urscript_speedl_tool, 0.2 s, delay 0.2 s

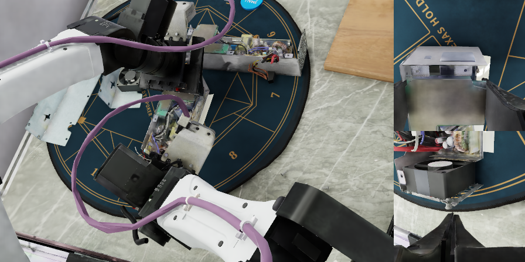R -275 639 256, -32 77 56, 78 54 -30, 0. L -237 648 481, 14 89 43, 95 0 -32, 68. Camera 701, -27 83 48, 95 31 0

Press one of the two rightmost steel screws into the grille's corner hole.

speedl(in_tool([0.001, 0.002, -0.001, 0.00, 0.00, 0.00]), a=5) # right
rq_move(255) # right
speedl(in_tool([0.000, 0.000, 0.000, 0.00, 0.00, 0.00]), a=5) # left
rq_move(94) # left
